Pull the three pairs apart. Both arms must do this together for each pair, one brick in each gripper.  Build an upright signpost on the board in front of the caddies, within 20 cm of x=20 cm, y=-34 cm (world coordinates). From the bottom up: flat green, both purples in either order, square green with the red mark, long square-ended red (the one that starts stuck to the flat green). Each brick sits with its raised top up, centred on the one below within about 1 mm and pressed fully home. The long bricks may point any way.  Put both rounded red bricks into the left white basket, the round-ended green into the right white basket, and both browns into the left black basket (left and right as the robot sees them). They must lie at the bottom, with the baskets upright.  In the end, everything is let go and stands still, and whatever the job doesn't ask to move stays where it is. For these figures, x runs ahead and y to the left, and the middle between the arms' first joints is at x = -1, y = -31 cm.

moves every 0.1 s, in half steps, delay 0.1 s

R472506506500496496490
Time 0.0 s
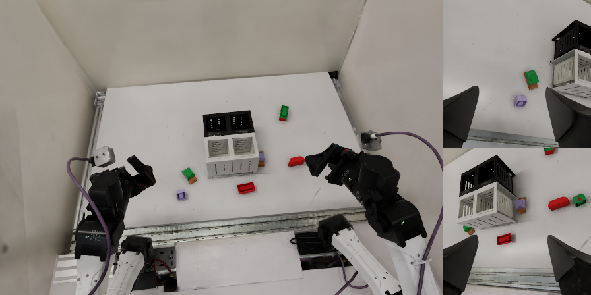C558 R563670345477537590588548503087 L429678342492541591591466524086

R441512513502492492490
R419518520503490488493
R456514532504510492500
R473506547510526495491
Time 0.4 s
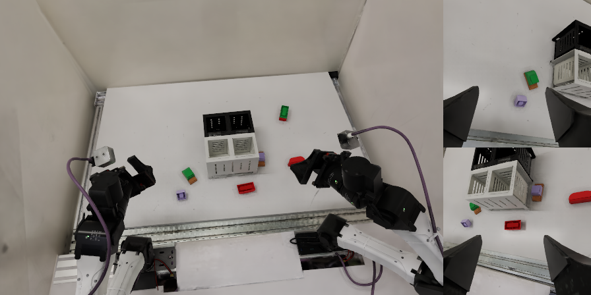C558 R550673342462542583589542519077 L429678342492541591591466524086

R463496544514520499491
R436496534514506499493
R442498529510504499500
R440500531510502499490
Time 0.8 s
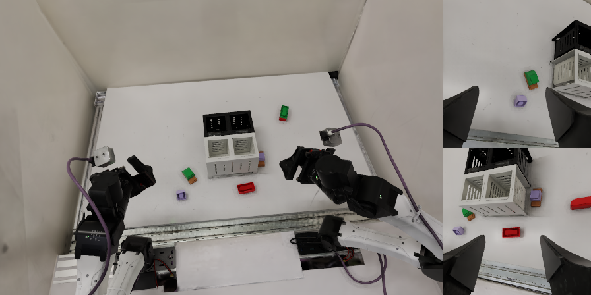C558 R543676347468542585592536517069 L429678342492541591591466524086

R436498529510500501490
R422498528512496499493
R437496523510496499500
R433500522510496497491
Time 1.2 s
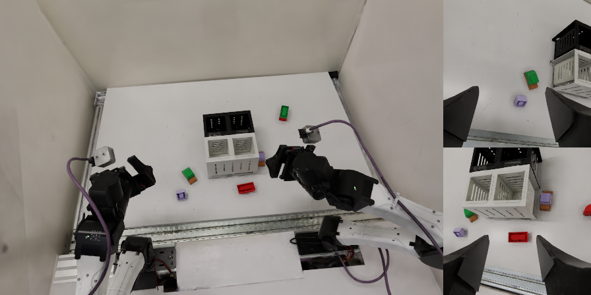C558 R532679350467543584592533520059 L429678342492541591591466524086

R433496524512494497491
R421490524514490497493
R435486520512492497500
R431482522512492499494
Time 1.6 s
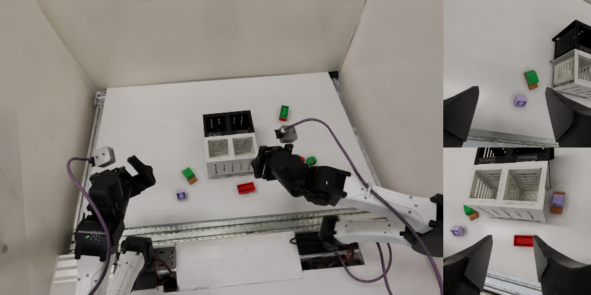C558 R521685353466546582594526524051 L429678342492541591591466524086

R425472522514490501494
R410470525514488501495
R425474520512490501500
R425478518512488501500
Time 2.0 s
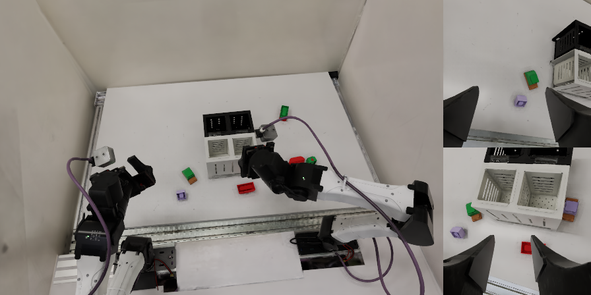C558 R510687356465547581594520529045 L429678342492541591591466524086

R421476518512486501500
R407478519512484499500
R419478514510486501500
R419484514510486499500
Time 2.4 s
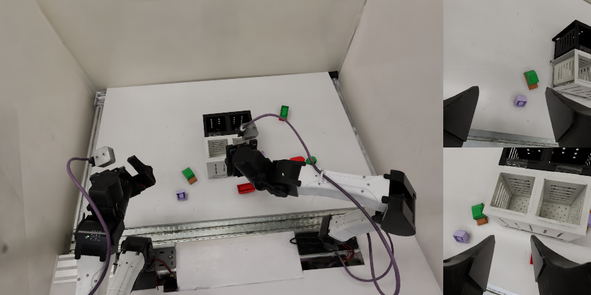C558 R499690359463547580593515534045 L429678342492541591591466524086

R419482514510484499500
R403480519510484499500
R419480514508486500500
R421486512508484498500
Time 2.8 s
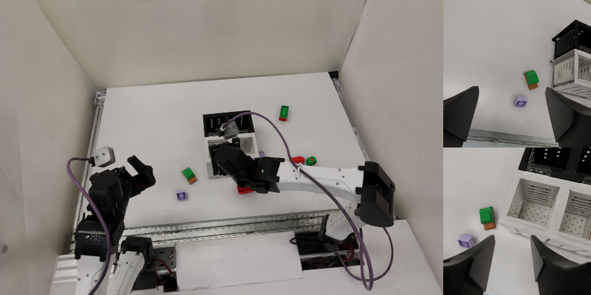C558 R488692361460548578591511540045 L429678342492541591591466524086

R419486510508484498500
R405486515508482496500
R419486510508486498500
R427504508508486498500
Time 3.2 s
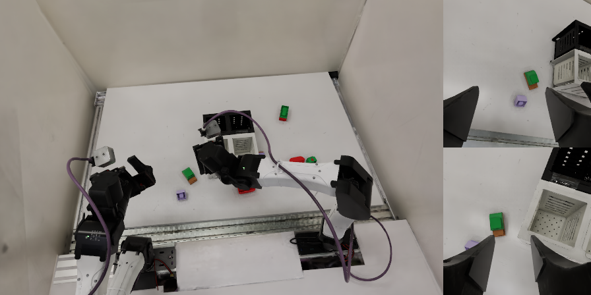C558 R477695364457549576589506546045 L429678342492541591591466524086

R436516506508486498500
R425524510508486498500
R435514508508488500500
R446524505508490502500
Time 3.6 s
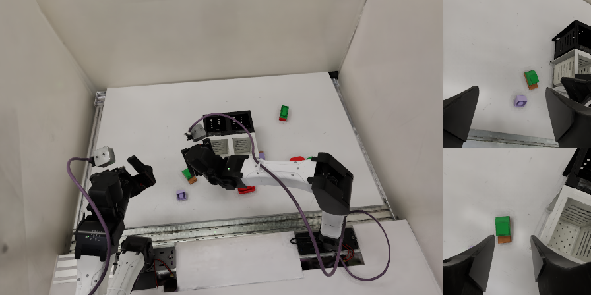C558 R468703366456551574587501550045 L429678342492541591591466524086

R454528503508490504500
R452532505508492508500
R460532504508492506500
R468538500506494504500
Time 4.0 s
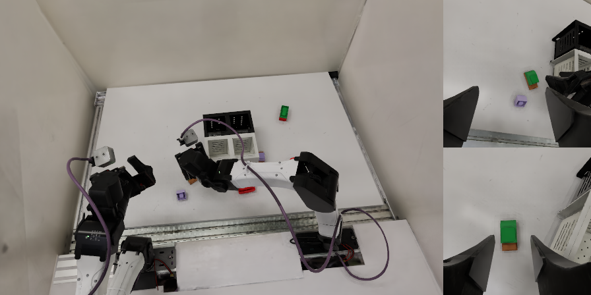C558 R463711367454551573585500553045 L429678342492541591591466524086

R476530499506494504500
R478526497506496504500
R482526495506496504500
R484522495504496502500
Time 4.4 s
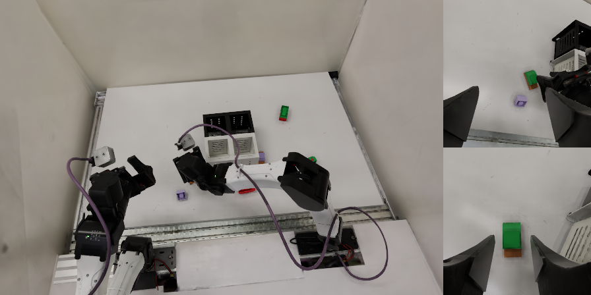C558 R460718367453550573584500554045 L429678342492541591591466524086

R486516495504496502500
R488510495504496502500
R488508497504496504500
R490508495504496502500
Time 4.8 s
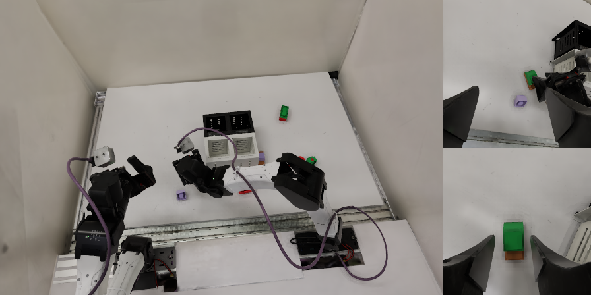C558 R459722367453550572584500555045 L429678342492541591591466524086

R490512495
R492510496
R494504496
R494498496
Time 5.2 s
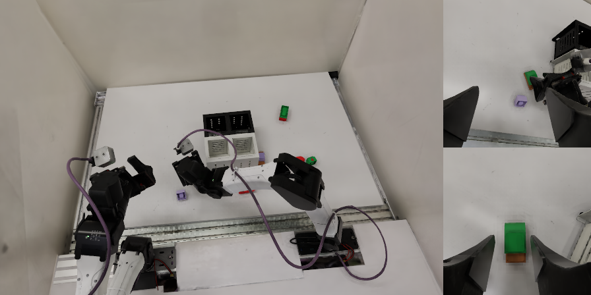C558 R459724368453550572584500555045 L429678342492541591591466524086

R494494494
R494494494
R496494494
R496496496
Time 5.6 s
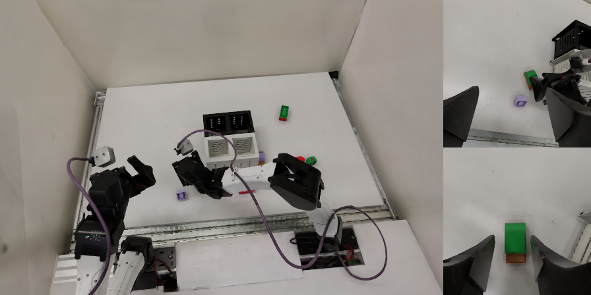C558 R458724367452550572583500555045 L429678342492541591591466524086

R498496496
R498494500
R500496500
hold
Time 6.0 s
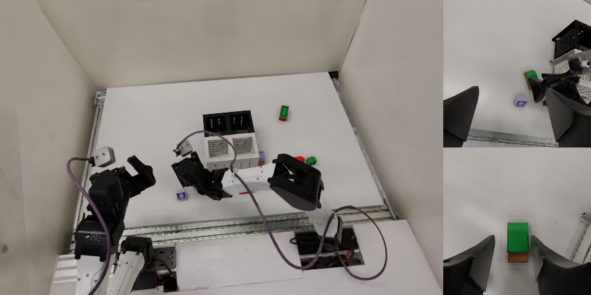C558 R458724367451549572583499556045 L429678342492541591591466524086

hold
hold
R502496502
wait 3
R504500500
R508506500
R508506500
R510504503
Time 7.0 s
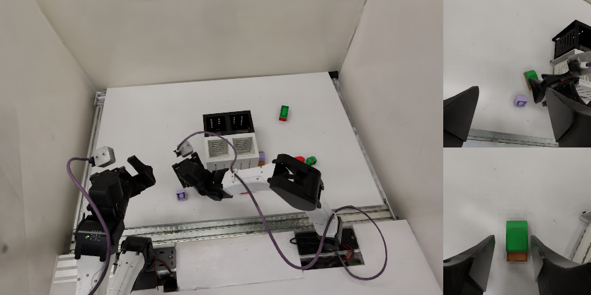C558 R459726366452550572583499556045 L429678342492541591591466524086

R508500502502500504500
R506496504504500506500
R502492504
R496482506504500506500
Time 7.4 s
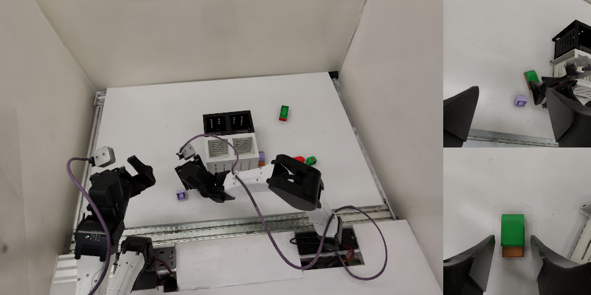C558 R461729366452550572582498556045 L429678342492541591591466524086

R494478508502500506500
R496480508
R496480506
R496482506
R496482506
R496482506
R496482504
R494482502
R494484502
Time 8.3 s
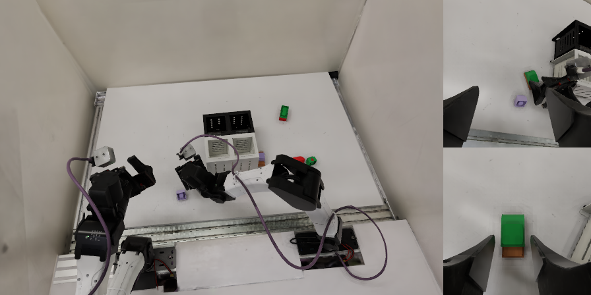C558 R460728366452550572582498557045 L429678342492541591591466524086

R496488502
R496494502
hold
hold
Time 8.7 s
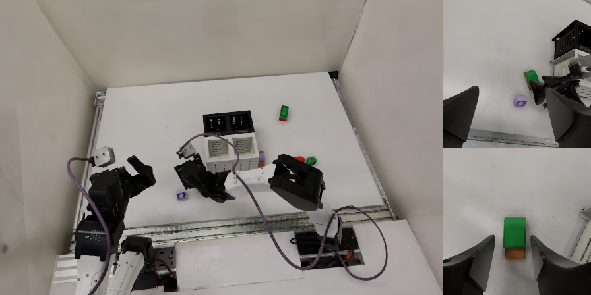C558 R460726366450549572582499557045 L429678342492541591591466524086

hold
hold
R502504500
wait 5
R502510498
R502518500
R502524500
R502530500
R502538498
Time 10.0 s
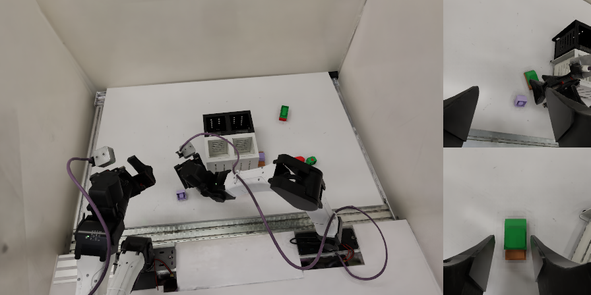C558 R459726366450548572582500557045 L429678342492542591591466524086

R504546498
R508550496
R510560497498500492500
R512568495498500492500
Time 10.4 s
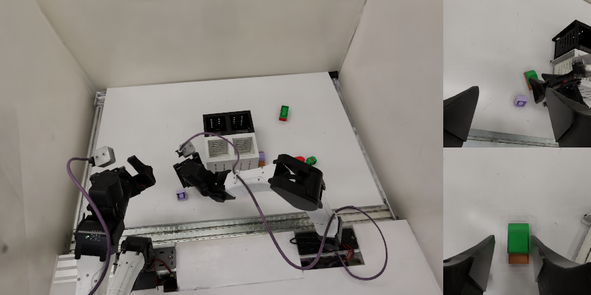C558 R458724367448545573582502557045 L429678342492542591591466524086

R514572495497500490500
R516572495497500488500
R514564495497500488500
R514558495497500490500
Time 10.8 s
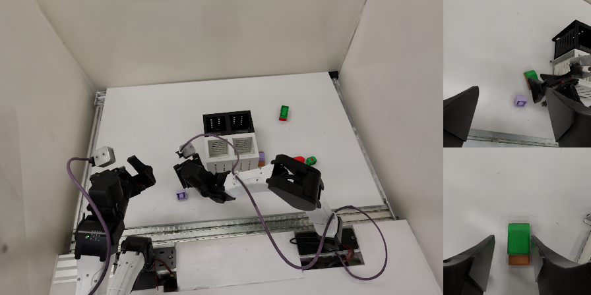C558 R458726367448545573582503557045 L429678342492542591591466524086

R514558495497500490500
R514558495497500490500
R516554495497500490500
R512538495496500492500
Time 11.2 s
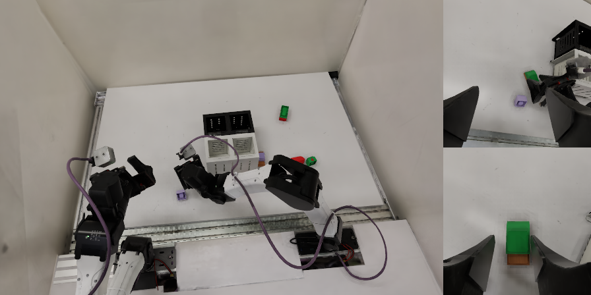C558 R459730366449546572582501557045 L429678342492542591591466524086

R504512498
R496492502
R496488502
R496488502
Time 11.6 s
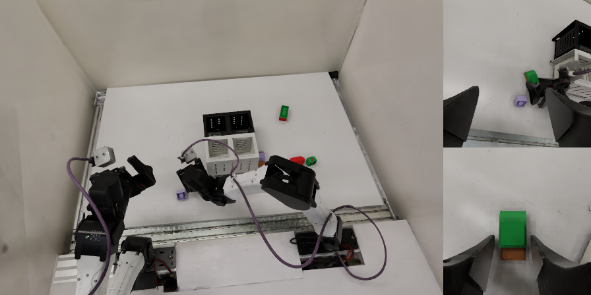C558 R460734366451549572582499557045 L429678342492542591591466524086

R496490502
R496490500
R496490502
R496490502
R496490502
R496490500
R496490502502500502475
R496490502502500502475
R496490502502500502482
R496490502502500502490
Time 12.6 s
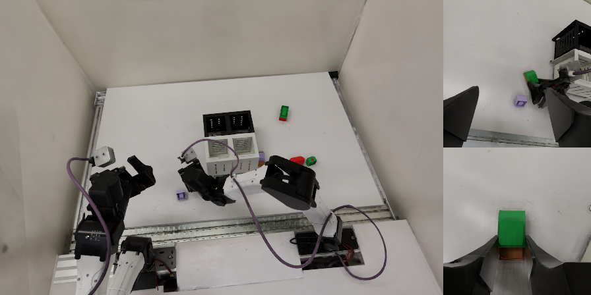C558 R460734366451549572582499557031 L429678342492542591591466524086

R496490500502500502490
R498492500502500502490
R498492500
R498494500
R500494500
R500494500
R500496500
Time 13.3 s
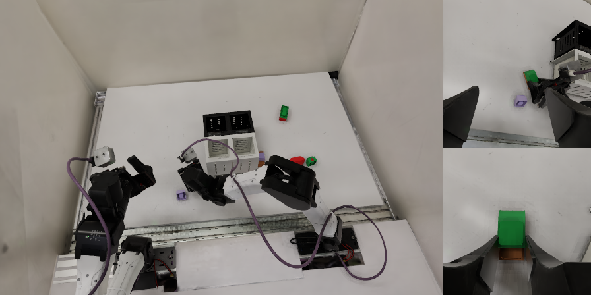C558 R460734366450548572582499557031 L429678342492542591591466524086

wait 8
R496474500
R488450497
R475430489496504500490
R465418482490508499490
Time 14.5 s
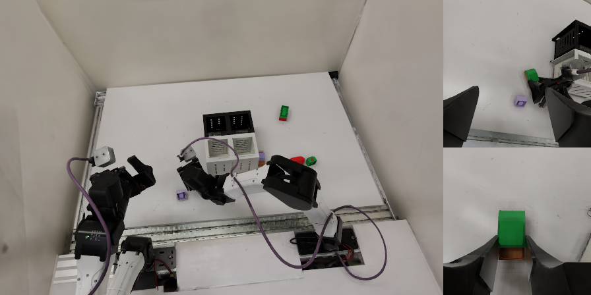C558 R459730367450547572582500557031 L429678342492542591591466524086

R466430470486510497490
R492442465476514493490 L488502507504504508488
R522456467471518488490 L477504515507510516488
R543454476465522486490 L467506522511514525490
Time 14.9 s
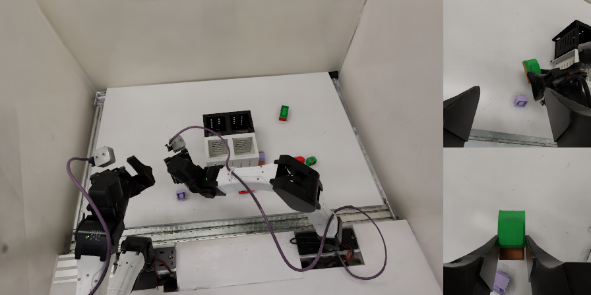C558 R451713365449547572584506555031 L428678342491542590591466525079

R545470482471520488490 L481498519511518521500
R558472493470520490490 L521486527517526525492
R574482498470518490490 L550480537521530527492
R588482507466520490490 L566484544522530531494
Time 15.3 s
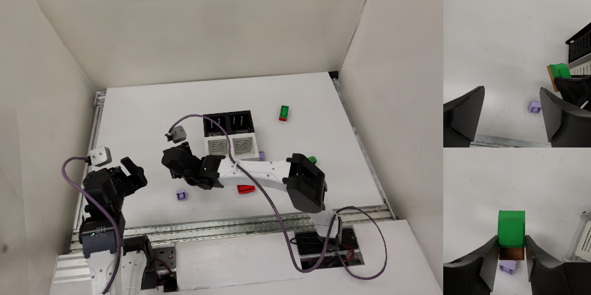C558 R454703363455555571587511548031 L424681344491540591594473521069

R574482508470516492490 L538484536521514527500
R572476506470516496490 L530480540523500527500
R570478502470514496490 L538480544525498527500
R580484502466516496490 L557484547525500527500
